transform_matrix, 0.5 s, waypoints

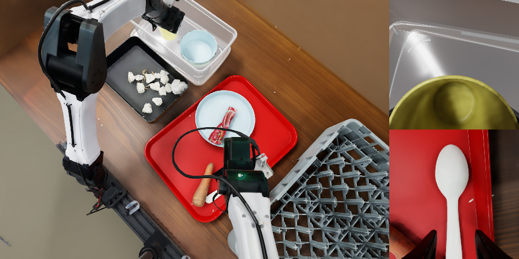R 253 -48 61, 13 -3 -99, -24 -97 0, 33. L 493 449 78, 44 15 -89, 28 -96 -2, 75. Camera 142 4 772, 20 18 -96, 70 -72 1
right matrix: 0.962 -0.242 0.129 0.253 -0.240 -0.970 -0.032 -0.048 0.133 0.000 -0.991 0.061; gripper: 0.033
left matrix: 0.856 0.280 0.435 0.493 0.238 -0.960 0.149 0.449 0.459 -0.024 -0.888 0.078; gripper: 0.075

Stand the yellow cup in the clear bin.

right matrix: 0.961 -0.243 0.129 0.253 -0.241 -0.970 -0.034 -0.047 0.134 0.002 -0.991 0.060
left matrix: 0.853 0.273 0.445 0.495 0.240 -0.962 0.131 0.453 0.464 -0.005 -0.886 0.078; gripper: 0.034
